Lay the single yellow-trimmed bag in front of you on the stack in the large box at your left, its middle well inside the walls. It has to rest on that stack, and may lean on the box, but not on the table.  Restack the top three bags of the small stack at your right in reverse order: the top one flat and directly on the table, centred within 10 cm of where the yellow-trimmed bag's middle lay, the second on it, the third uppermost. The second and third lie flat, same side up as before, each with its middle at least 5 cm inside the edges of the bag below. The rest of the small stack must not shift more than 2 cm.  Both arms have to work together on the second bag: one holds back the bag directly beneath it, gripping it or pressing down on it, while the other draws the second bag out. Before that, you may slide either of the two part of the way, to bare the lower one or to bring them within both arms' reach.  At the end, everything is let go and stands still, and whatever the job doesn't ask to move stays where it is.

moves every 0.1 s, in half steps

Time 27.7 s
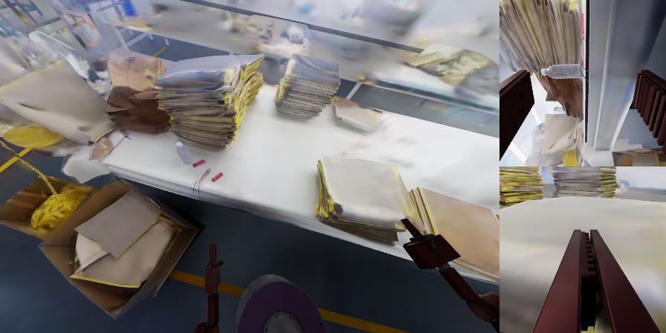C560 R691651281476511596597499525000e747651125 L477699253490502599499600497060e442654111 E500542

R448492612485498496500 L604486533502522498500
R446496609483498496500 L587488527502518498500
R448502592484500498500e426580635 L558492518502512498500
R452500576488500497500e416568614 L536494512502508500500
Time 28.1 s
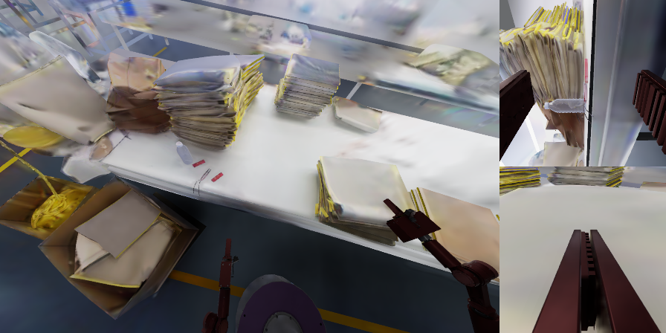C560 R681652302476525594597499525000e737668153 L494698259503501600501600499060e443659116 E500542

R463504550490500499500 L517496506
R475502531494500499500 L504498502
R489500513
Re480514504
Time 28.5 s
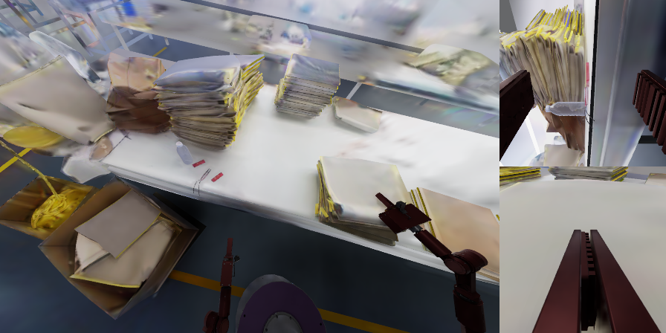C560 R676653308476528593597499525000e729672164 L495697259503501600501600499060e443660117 E500542

Re482512500
hold
hold
hold
R500506504
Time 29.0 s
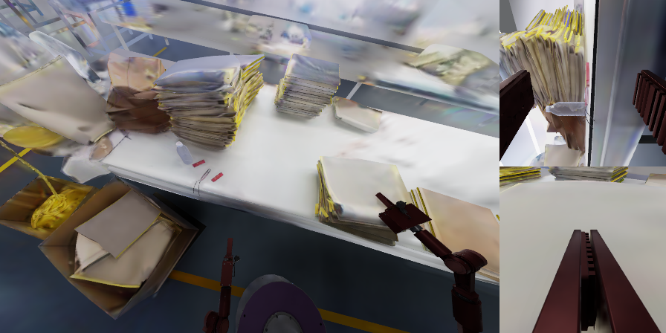C560 R676653308476528593597499525000e727674164 L495697259503501600500600499060e444660117 E500542

R499514506
R497524506e467522493 L510496499
R497530508e459526490 L524494497
R497532506 L550488497500504498500
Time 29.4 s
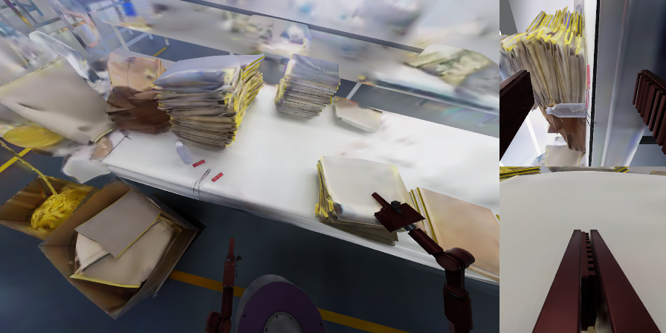C560 R676657310476528593597499525000e722677163 L499696258504501600500600499060e446661116 E500542

R496528504 L572484494500506498500
R490520497 L596476492500506500500
R485514490e464520488 L612472492500508500500
R474508479e454526483 L616472491500508498500
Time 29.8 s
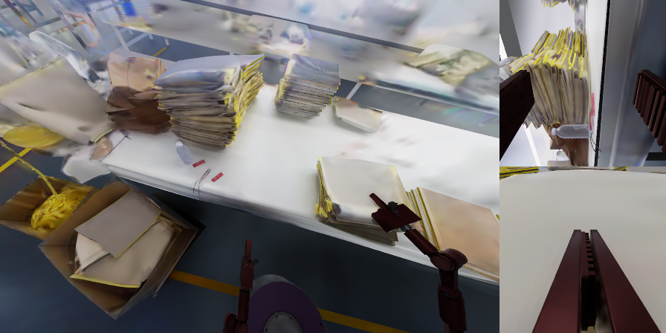C560 R674660309476527593597498525000e718680160 L520691257510501600500600499060e457665115 E500542

R465506472 L618470491500508498500
R458504468 L620470491500508498500e567524505
R456504467 L618470491500508498500e567524509
R456506467 L618470491500508498500
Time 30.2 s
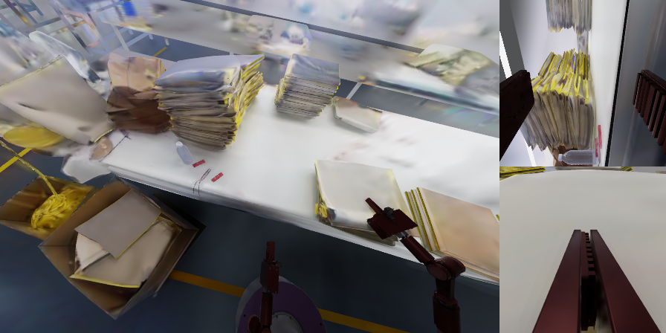C560 R665660302476527593597498525000e711683156 L546685255516501599500600499060e473670115 E500542

R456506467e451520477 L618470491500508500500
R456504467e447520476 L618470491500508498500
R456504467 L618470491500508498500
R463502470 L620470493500508498500e571514522
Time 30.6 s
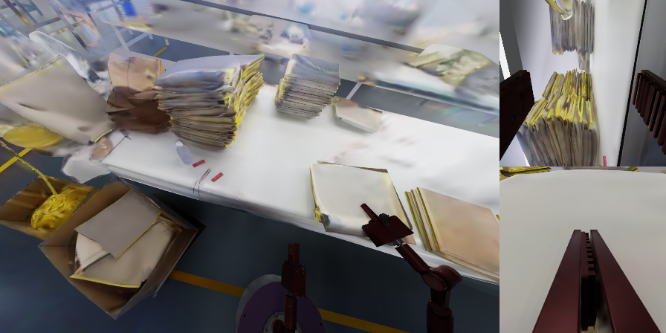C560 R656660295476527593597498525000e703687152 L572679253523501597500600498060e491672116 E500542

R465500474 L618470493500508498500e566516531
R480488482 L618468491500508500500
R493476487 L620468491500508500500
R521468492 L620468491500508498500e565512541
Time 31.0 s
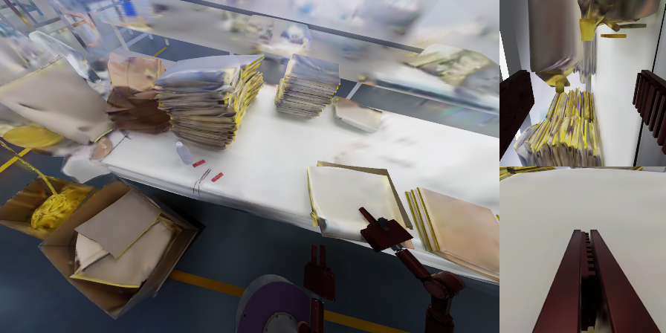C560 R653658291476529593597499526000e701687150 L598672251529502596500600498060e506673121 E500542

R546462495e521492504 L618468491500508498500e558516554
R578468494502500502500e543484485 L614470496500508498500
R598474491504500502500 L610472496500506498500
R616482492504502500500 L595478504500504500500e545522584
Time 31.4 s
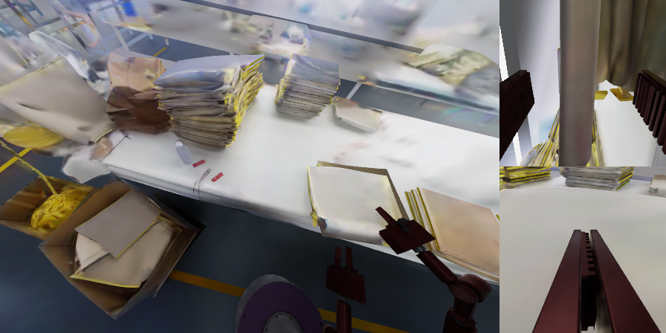C560 R670651290475526593597499526000e712683148 L623667250534502594500600498060e519675133 E500542

R624486491504500500500 L585484509502504500500e525538622
R625486489504500502500 L566488511
R624486489 L548494515
R608490490502500500500 L529496511e510510573
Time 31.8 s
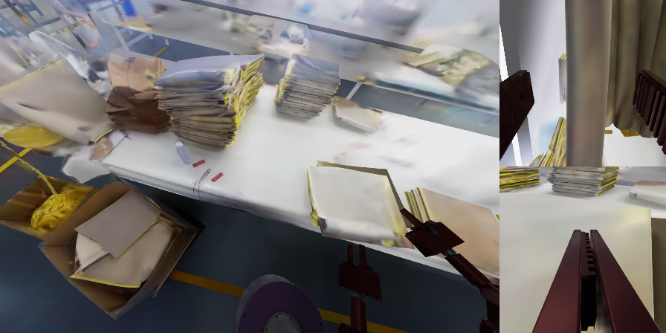C560 R696648288475523594597499526000e729672137 L635665252535501594500600498060e524680153 E500542

R592492492504500500500 L519496508
R562496493 L508498503
R536498496
R516498498 Le495506529
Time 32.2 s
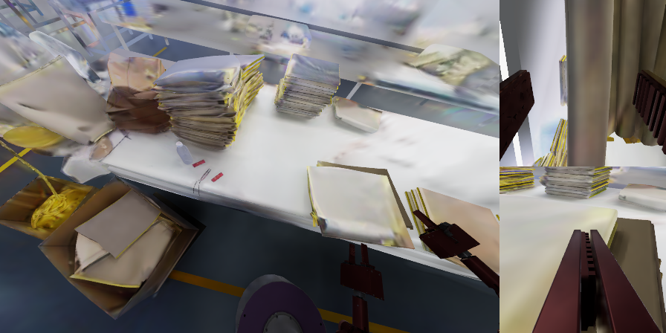C560 R708647286475522594597499525000e735667132 L637666252535501594500600499060e525681158 E500542

R504500500 Le495506529
hold
hold
hold
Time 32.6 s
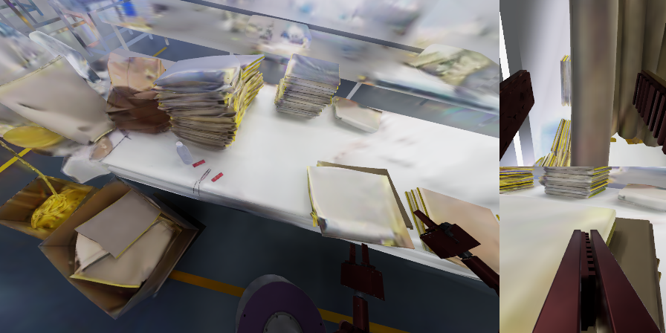C560 R708647286475522594597499525000e735666132 L637665252535501594500600499060e524681160 E500542

hold
hold
hold
hold
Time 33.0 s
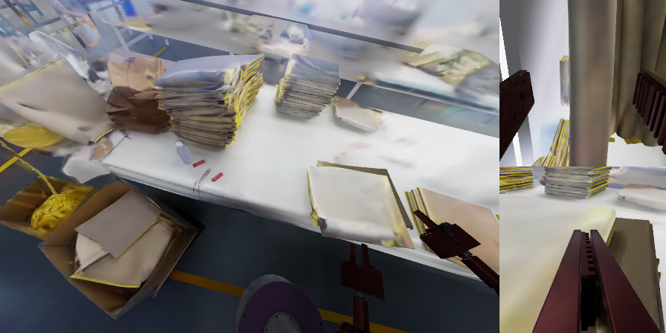C560 R708647286475522594597499525000e735666132 L637665252535501594500600499060e524681161 E500542

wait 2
L499500506
L499500512
L502500522
L503500530e498504553
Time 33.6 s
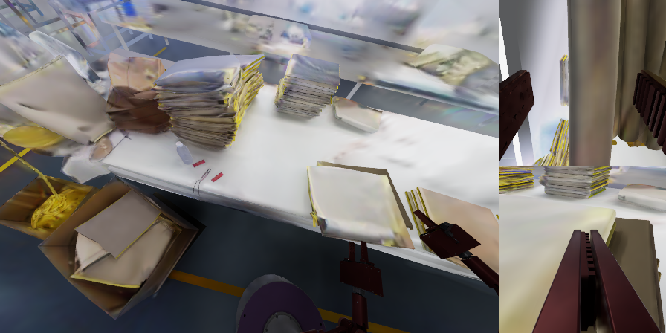C560 R708647286475522594597499525000e735666132 L638665255535501594500600499060e524681164 E500542

L506500538e499502566
L509498543
L510498537
L511498531
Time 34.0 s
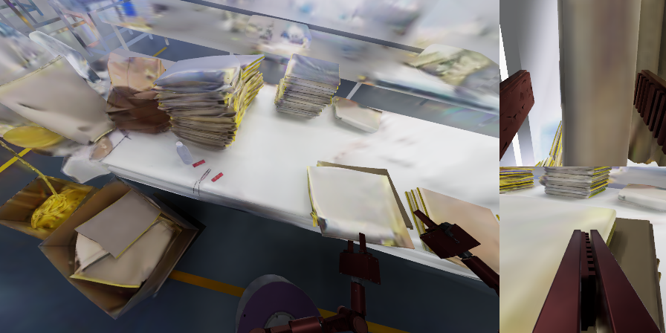C560 R708647286475522594597499525000e735666132 L639665263535501594500600499060e525681174 E500542

L508500521e502496550
L504498514e496498553
L501498508500500500460
L500500502500500500460
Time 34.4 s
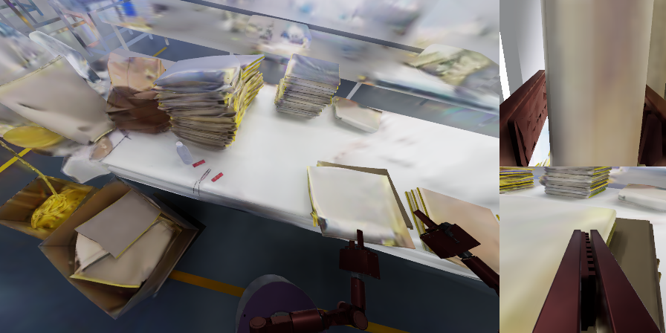C560 R708647286475522594597499525000e735666132 L640665266535501594500600498034e526681180 E500542

L500500500500500500463
L502500500500500500472
L500500500500500500472
L500500500500500500472
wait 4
L494496503
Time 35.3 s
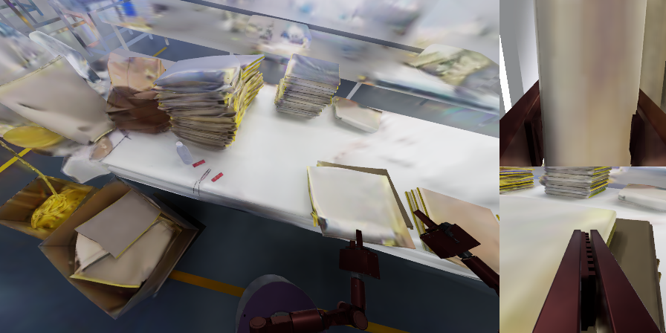C560 R708647286475522594597499525000e735666132 L640665266535502594500600498029e525681181 E500542

L490494503
L477490507
L465484510e465510532
L443486516e446514540
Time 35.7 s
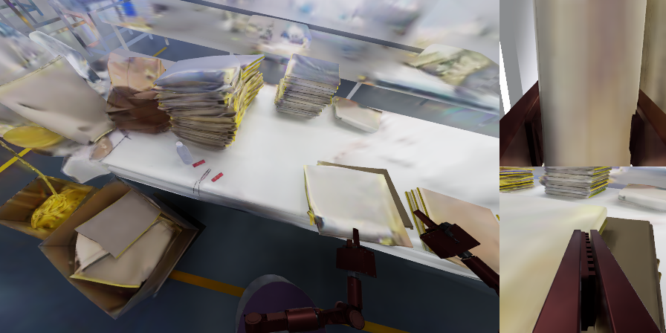C560 R708647286475522594597499526000e735666132 L634663268535502594500600498028e520682183 E500542

L428484522
L411492528
L399496531
L391502532e399514515
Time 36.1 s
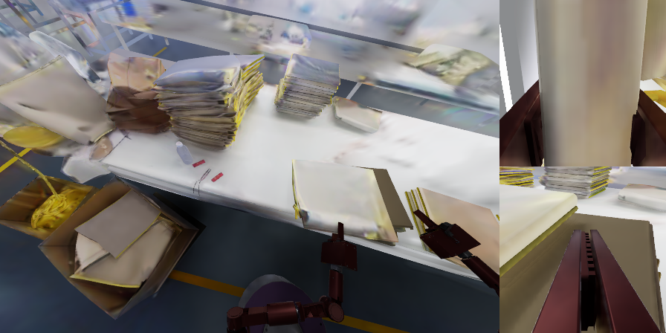C560 R708647286475522594597499525000e735666132 L614661274535502594500600498029e502686186 E500542

L389502532e395510514
L389502534
L389500532
L389502532
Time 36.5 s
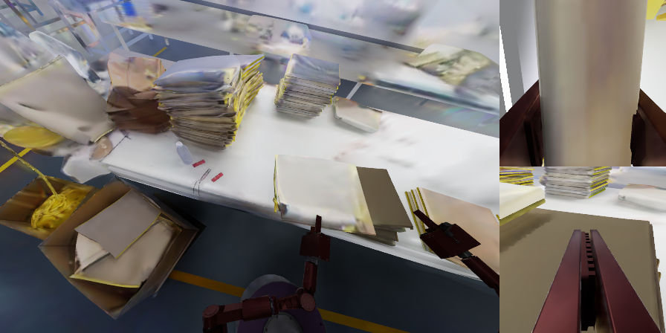C560 R708647286475522594597499525000e735666132 L591660281535501594500600499029e480687188 E500542

L387502533
L389500532
L389500532
L389500532e403474475
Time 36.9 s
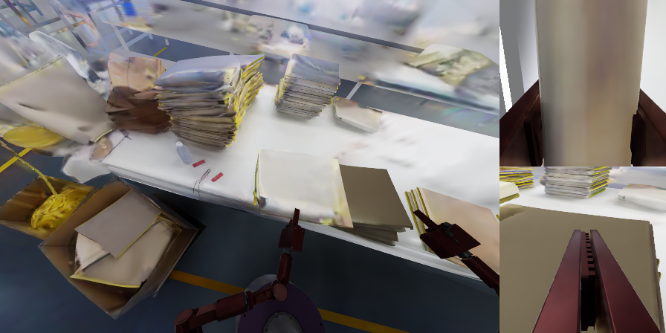C560 R708647286475522594597499525000e735666132 L567660288535501594500600499029e458682186 E500542

L389500532e406468468
L389502532
L389502532
L395506530
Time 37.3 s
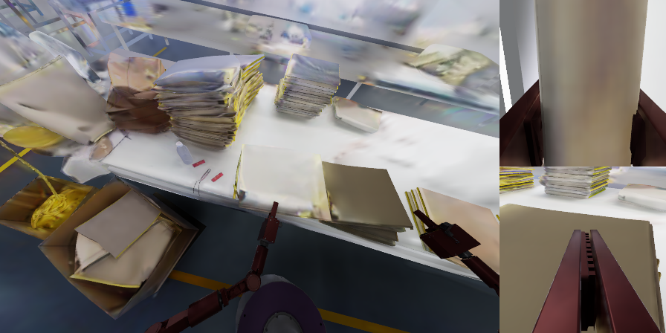C560 R708647286475522594597499525000e735666132 L543660295535501594501600499029e438674180 E500542

L402512525500502502490
L425536514500504502490e447464456
L444556506500506502490e466478451
L467580494500508502490
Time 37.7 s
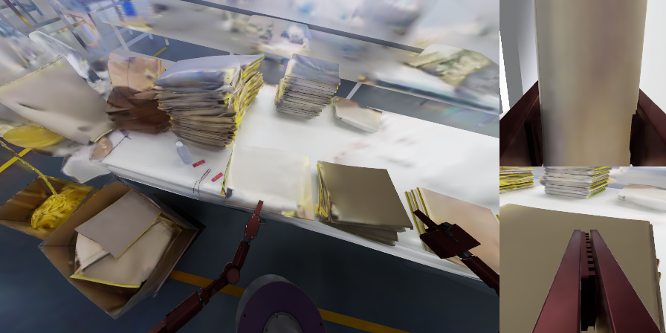C560 R708647286475522594597499526000e735666132 L528669298539501592501600499029e427667173 E500542

L480594486500510502490
L488596485500510502490
L488594485500508504490
L493578489500508502490
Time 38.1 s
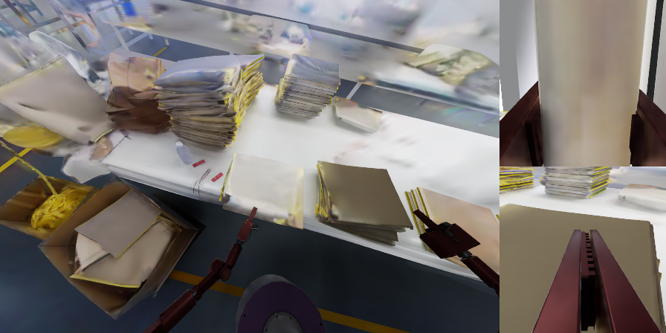C560 R708647287475522594597499526000e735666132 L525690294545502589501600498028e423664172 E500542

L495564492500506502490
L498544496
L498530498
L500518500
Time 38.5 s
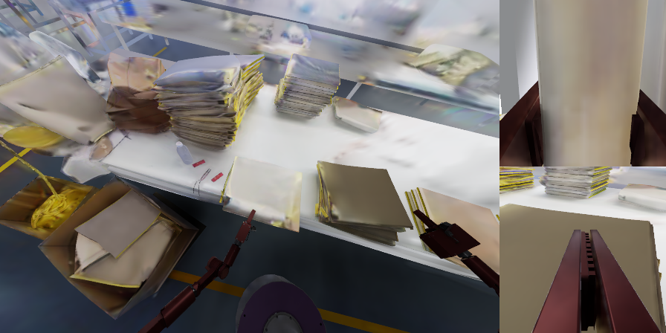C560 R708647287475522594597499526000e735666132 L525698293547501588500600499028e423663175 E500542

L500510500
L500504500
hold
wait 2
R492504505 L500502500500500500533
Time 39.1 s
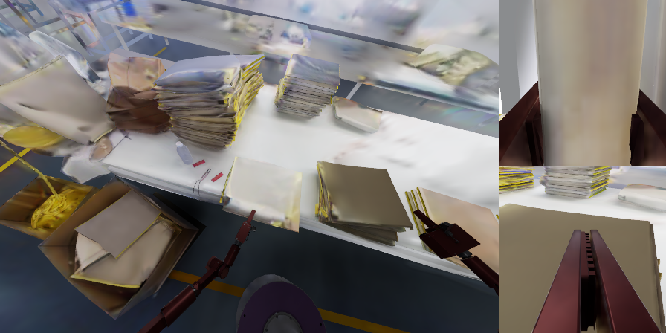C560 R708647287475522594597499526000e734667133 L525699293547501588500600499034e423663175 E500542

R483508510 L500502500500500500533
R462514522498500500500 L500500500500500500520
R445522534
R427528546498500498500 L498500496
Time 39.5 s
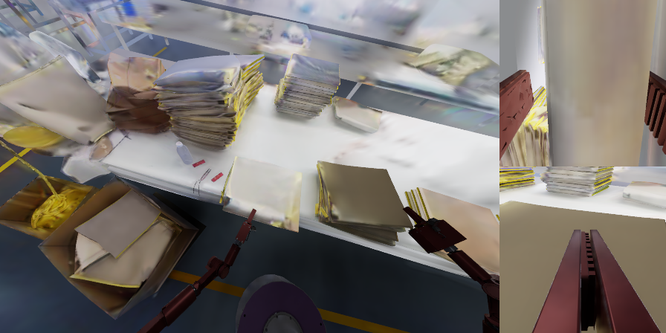C560 R699651292476524594597499525000e729672139 L525699293547501588500600499060e423663175 E500542

R411532552496500498500 L495500491
R408532557496500498500 L487500473
R410532556496500500500 L477500458
R421526547 L470502451
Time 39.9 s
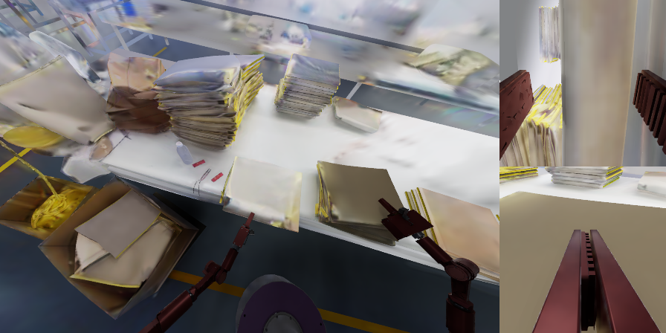C560 R680659304476527593597499525000e716681154 L521698287547501588500600499060e420660172 E500542

R434522540498500498500 L470502447
R457516527 L479502458
R471508515 L485504473
R489504507e475508509 L493502489
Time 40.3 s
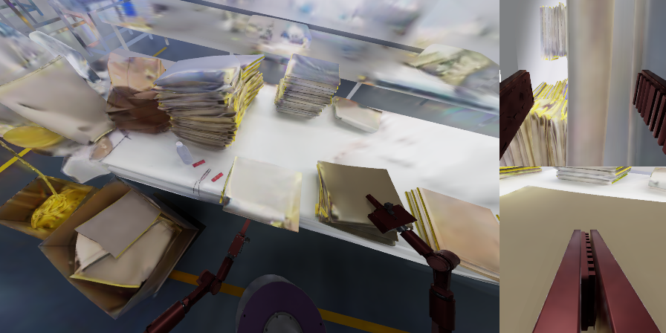C560 R671662309476528593597498525000e709684160 L517699280546501589500600499060e416656167 E500542

Re482506504
hold
hold
hold
R498506502
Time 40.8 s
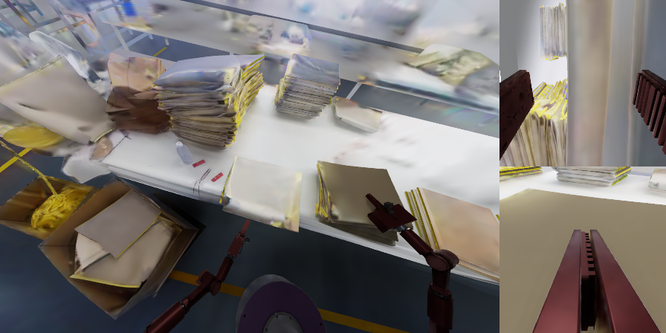C560 R671662309476528593597499525000e707685161 L517699280546501589500600499060e416656167 E500542

R497512506
R495522511
R493530513
R493530511
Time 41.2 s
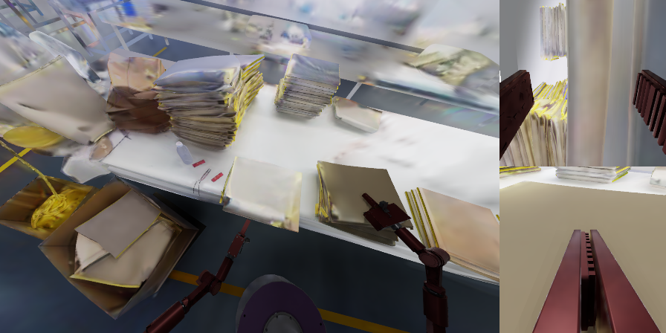C560 R670666312476528593597499525000e705685161 L517699280546501589500600499060e416656167 E500542

R495528509e475508497
R490520501e469510495
R483512492
R470508483
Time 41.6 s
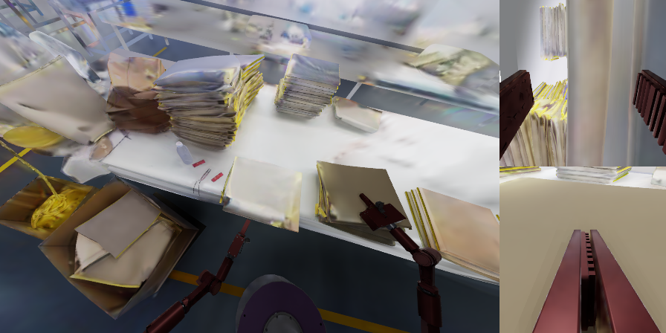C560 R668669311477526594597498525000e700687159 L517699280546501589500600499060e416656167 E500542

R462506480
R455506477 L510498495
R451504473 L519496492
R451504473 L542490483
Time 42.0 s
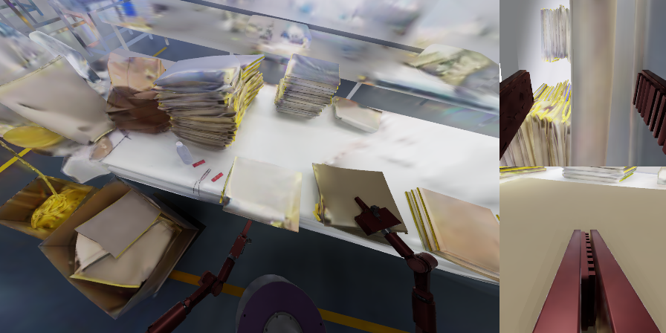C560 R659669306477526594597498525000e694689155 L520698278547501588500600499060e418658167 E500542

R451504473 L562484475500498500500
R449504473 L587478466500496498500
R449504473 L604476460
R453504475 L612472461500496496500
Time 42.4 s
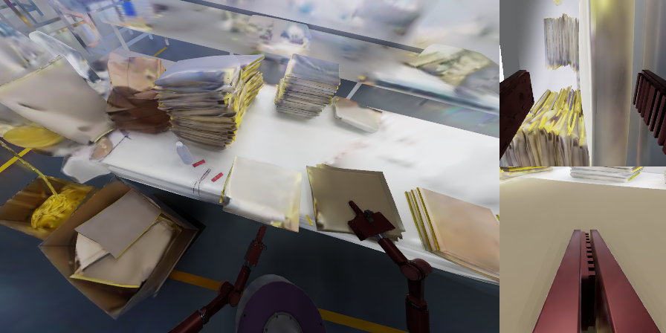C560 R648669301477527594597498525000e685690151 L540693271545501590499600500060e430668161 E500542

R455504475 L615472463500494498500
R468494479e458502488 L617472465
R478486486 L617470465498496496500
R503476494 L617468465498494496500
